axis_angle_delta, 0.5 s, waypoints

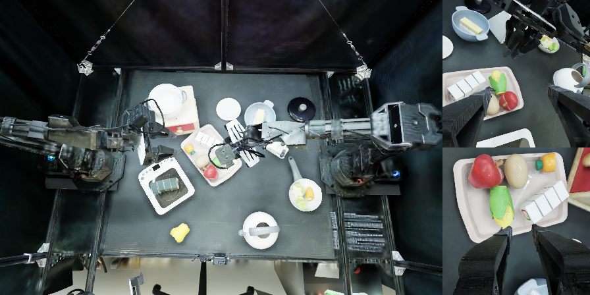R 39 -20 133, 3 49 -87, 81 50 31, 18. L 18 136 246, 11 -89 -45, -86 -31 40, 61. Camera -212 -2 972, 29 1 -96, 2 -100 0

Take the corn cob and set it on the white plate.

right position: -0.2 0.1 -2.7; rotation: -0.99 -0.02 0.15 14.5; gripper: 5.5
left position: 0.0 -0.2 0.4; rotation: -0.86 -0.23 0.45 0.5
